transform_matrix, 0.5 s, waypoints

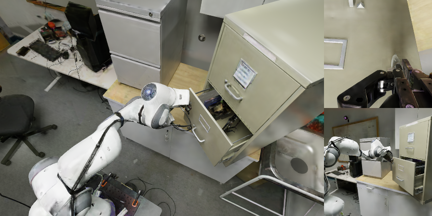R 648 -203 362, 62 -30 -73, 46 89 3, 0. Camera 97 -348 1117, 50 28 -82, 49 -87 0
matrix: -0.641 0.459 0.615 0.648 0.353 0.888 -0.296 -0.203 -0.682 0.028 -0.731 0.362; gripper: 0.000

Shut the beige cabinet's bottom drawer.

matrix: -0.590 0.488 0.643 0.731 0.327 0.873 -0.363 -0.267 -0.738 -0.004 -0.675 0.360
